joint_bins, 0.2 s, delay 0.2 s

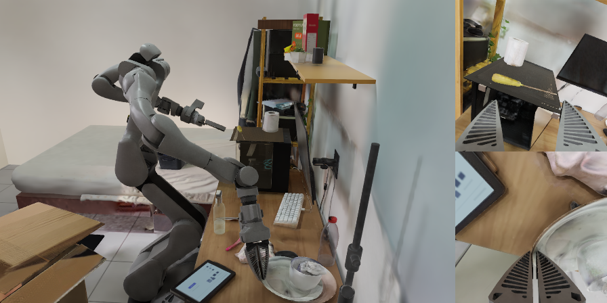R joints -19 -65 -83 -81 -44 -11 62, 527 -581 69, 20 -50 -84, 91 41 -3, 8. L joints 158 -18 -7 -165 -19 13 -16, 300 261 327, 93 1 -37, 14 -93 33, 119. Camera 522 -1544 862, -10 93 -34, 99 11 0

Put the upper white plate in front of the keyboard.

129 127 128 128 128 130 128 85 128 128 128 128 128 128 128 253
